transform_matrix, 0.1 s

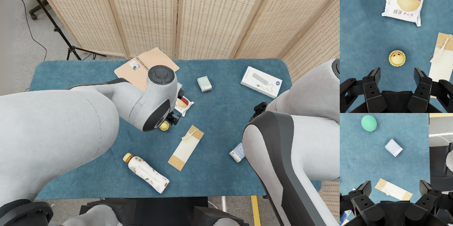R 329 -244 308, 1 -1 -100, -100 0 -1, 85. L 426 42 117, 0 0 -100, -38 -92 0, 59. Camera 160 3 840, 38 2 -93, 10 -100 2
right matrix: 0.001 -1.000 0.007 0.329 -1.000 -0.001 -0.006 -0.244 0.006 -0.007 -1.000 0.308; gripper: 0.085
left matrix: 0.925 -0.380 0.001 0.426 -0.380 -0.925 -0.002 0.042 0.002 0.001 -1.000 0.117; gripper: 0.059

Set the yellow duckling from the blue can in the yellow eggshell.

done
